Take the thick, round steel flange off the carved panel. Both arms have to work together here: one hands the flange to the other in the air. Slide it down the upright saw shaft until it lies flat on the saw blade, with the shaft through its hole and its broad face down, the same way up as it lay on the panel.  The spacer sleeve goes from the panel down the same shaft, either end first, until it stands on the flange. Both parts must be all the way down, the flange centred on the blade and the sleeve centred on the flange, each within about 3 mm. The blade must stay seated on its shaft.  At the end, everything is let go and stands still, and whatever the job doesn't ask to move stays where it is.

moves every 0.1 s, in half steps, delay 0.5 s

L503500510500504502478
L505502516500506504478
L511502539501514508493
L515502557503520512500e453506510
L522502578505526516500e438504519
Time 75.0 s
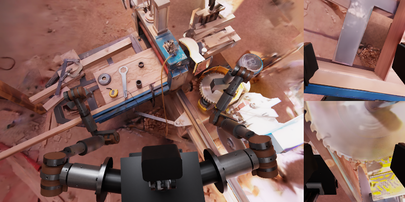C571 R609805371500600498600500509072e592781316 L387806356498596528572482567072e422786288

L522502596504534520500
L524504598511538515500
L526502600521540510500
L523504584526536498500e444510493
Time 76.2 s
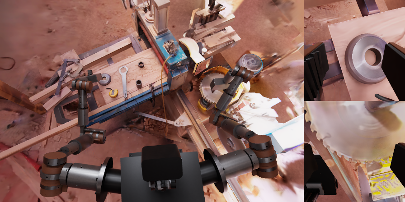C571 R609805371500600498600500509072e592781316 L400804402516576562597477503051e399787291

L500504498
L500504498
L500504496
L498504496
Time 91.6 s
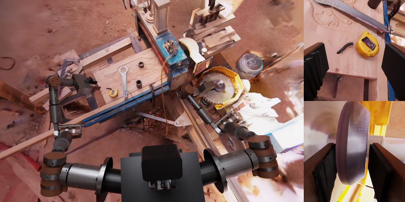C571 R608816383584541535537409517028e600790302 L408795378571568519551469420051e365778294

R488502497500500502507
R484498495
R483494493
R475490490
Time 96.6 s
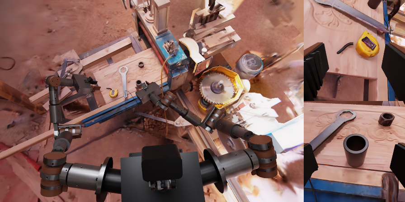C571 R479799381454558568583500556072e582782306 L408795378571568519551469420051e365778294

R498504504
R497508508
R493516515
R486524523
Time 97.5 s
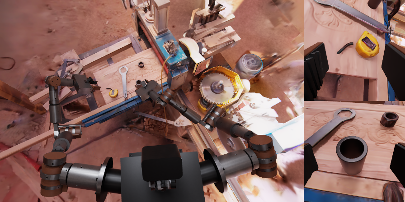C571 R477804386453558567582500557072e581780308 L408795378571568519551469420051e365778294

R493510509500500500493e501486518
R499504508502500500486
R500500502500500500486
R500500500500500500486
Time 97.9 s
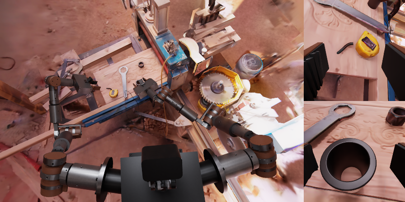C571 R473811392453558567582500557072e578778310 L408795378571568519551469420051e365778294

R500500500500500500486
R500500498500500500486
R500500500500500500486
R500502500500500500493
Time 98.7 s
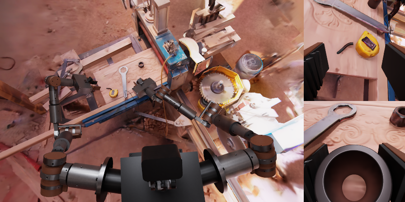C571 R472812393453557567582500557044e577776312 L408795378571568519551469420051e365778294

hold
R502490498
R502482494
R507464489
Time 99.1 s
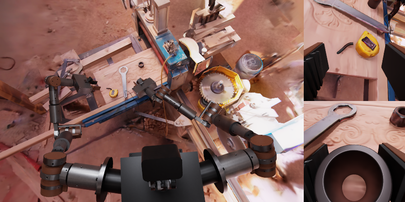C571 R471812393453557567582500557044e577776312 L408795378571568519551469420051e365778294

R511446485
R533444469500512500490
R550444454500524500490
R563464441502536500490
R572486430500544500490
R572500426498546500490e487524445
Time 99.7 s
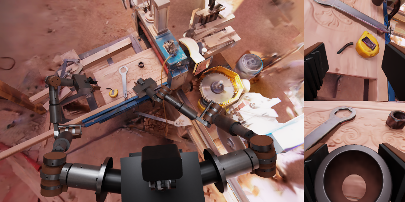C571 R473807391453558567582501557044e578777311 L408795378571568519551469420051e365778294

R572504428500546502490e488516453
R572504430500544500490
R570508434500544500490
R577510440500546500490
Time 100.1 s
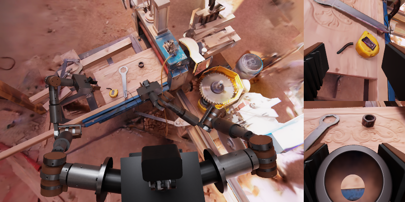C571 R489797379474558577594499533043e577782303 L408795378571568519551469420051e365778294

R583508445500546500490e492502479
R588502457500546500490e500500498
R595496472500546500490
R600492484500544502490
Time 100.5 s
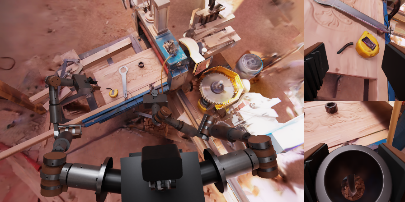C571 R503798366499558582600499501043e574785293 L408795378571568519551469420051e365778294

R605494493500542500490
R604490507500538500490e526502530
R603488517500536500490e531502539
R602482529502534500490
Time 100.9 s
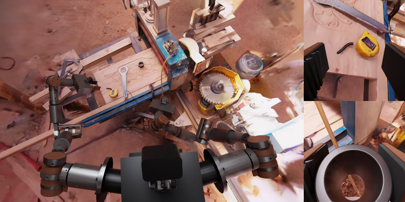C571 R525798355532557576592500462043e573786288 L408795378571568519551469420051e365778294

R601482535502532500490
R599482540500528500490
R597482544500526500490
R597480546502526498490e517500517
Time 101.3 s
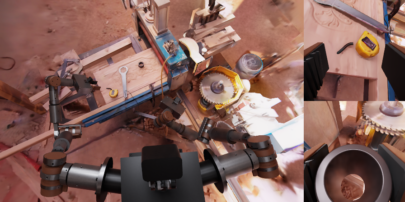C571 R548796355552558562577500436043e576787291 L408795378571568519551469420051e365778294

R595480546500526498490e511500513
R595484542500526502490
R597482544502524500490
R597482546500522500490
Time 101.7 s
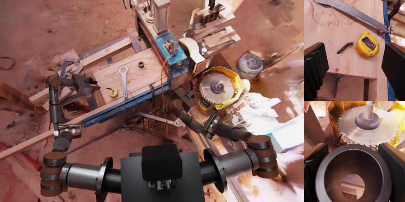C571 R569793363565558549561500420043e582787298 L408795378571568519551469420051e365778294

R595484546500520500490e510490525
R595486544500518500490e508494519
R591492540500516500490
R575494534500508500490
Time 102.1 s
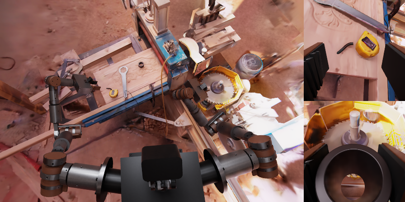C571 R590789373573558536544500410043e587786304 L408795378571568519551469420051e365778294

R562496527
R541498517
R525500510
R512500505
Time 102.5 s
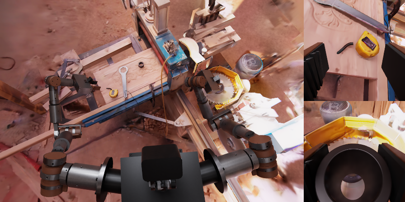C571 R610786383577558526532500405043e592784310 L408795378571568519551469420051e365778294

hold
hold
hold
R502506502498500498490
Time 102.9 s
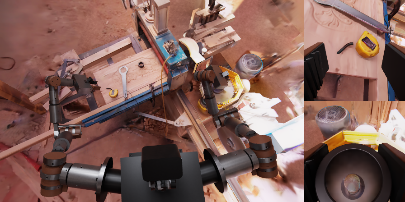C571 R619785388577558526531500405043e597783313 L408795378571568519551469420051e365778294

R502514502
R500514500
R500514500
R500516500
R500516498
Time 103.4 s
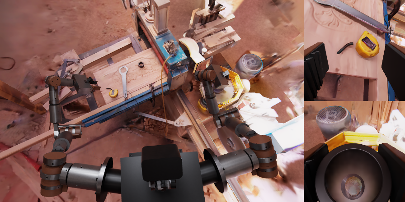C571 R620786388578558525531500405043e598783313 L408795378571568519551469420051e365778294

R500520498
R498524500
R498528500
R498532500
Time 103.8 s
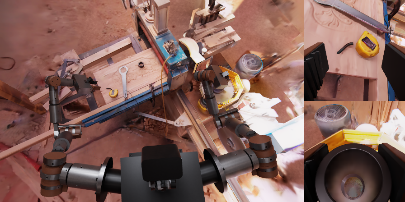C571 R621788388578557525531499405043e598784312 L408795378571568519551469420051e365778294

R498532498
R500532498
R500534500
R500536500
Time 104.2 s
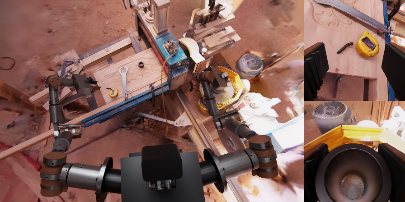C571 R621794388578557525531499405043e599785310 L408795378571568519551469420051e365778294

R500534498
R498532498
R498526498
R500518498
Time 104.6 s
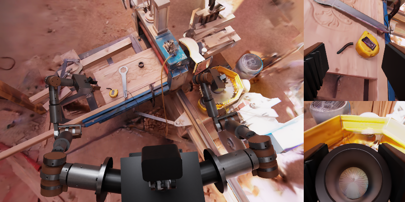C571 R620801388578557525531499405043e599787307 L408795378571568519551469420051e365778294

R500510500
R500506500
hold
hold
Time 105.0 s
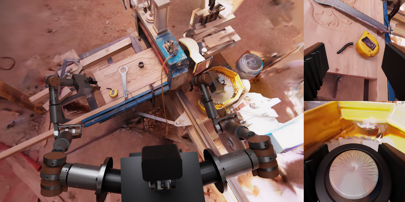C571 R620807388578557525531499405043e599788306 L408795378571568519551469420051e365778294

hold
hold
R500500500498500500519
R500500500498500500519
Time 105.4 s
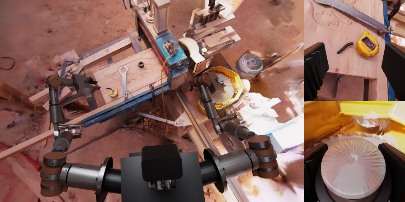C571 R620809388578557525531499405043e599789305 L408795378571568519551469420051e365778294

R500500500500500500507
hold
hold
hold
R494494498
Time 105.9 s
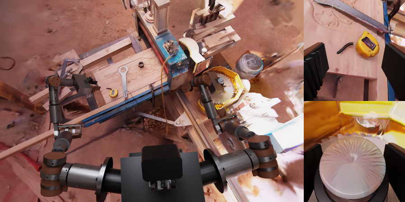C571 R620809388578557525531499405058e599789305 L408795378571568519551469420051e365778294

R484486495
R465470491
R451458486
R445454485
R445452485
R461466491
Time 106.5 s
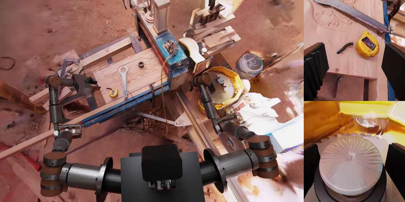C571 R619808387578557524531498405061e597788305 L408795378571568519551469420051e365778294

R476480496
R490490497
R496498500
hold
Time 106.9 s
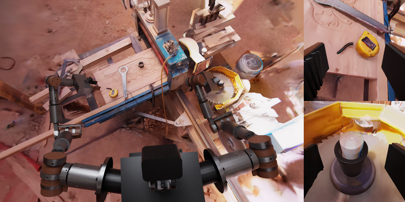C571 R608799384578557524531498405061e591786306 L408795378571568519551469420051e365778294

hold
hold
hold
hold
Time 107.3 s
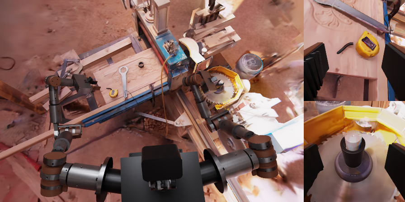C571 R605796383578557525531499405061e588784307 L408795378571568519551469420051e365778294

hold
hold
hold
hold
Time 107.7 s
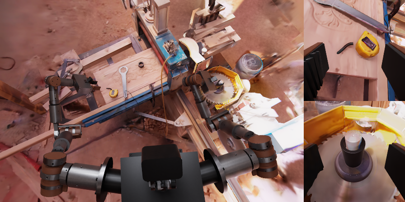C571 R605796383578557525531499405061e588784307 L408795378571568519551469420051e365778294

hold
hold
hold
hold
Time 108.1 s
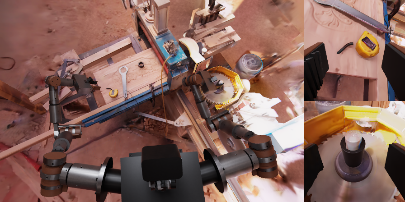C571 R605796383578557525531499405061e588784307 L408795378571568519551469420051e365778294

hold
hold
hold
hold
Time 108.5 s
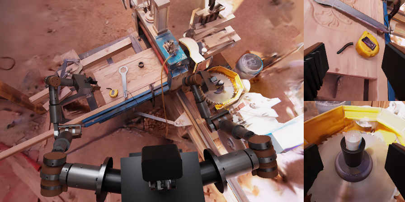C571 R605796383578557525531499405061e588784307 L408795378571568519551469420051e365778294

done
